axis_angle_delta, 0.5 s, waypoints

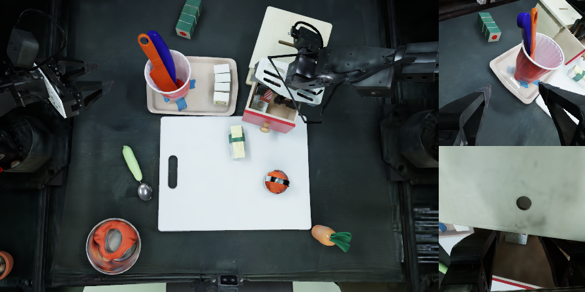R 107 -98 61, 10 27 -96, -31 -91 -29, 42. L 131 259 134, 47 -76 -44, -69 -63 35, 60. Camera -99 17 713, 14 0 -99, -1 -100 0

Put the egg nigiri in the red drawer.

right position: -4.4 2.0 8.7; rotation: -0.46 0.08 0.88 9.4; gripper: 5.6
left position: 0.0 0.0 0.0; rotation: -0.32 -0.90 0.30 0.1
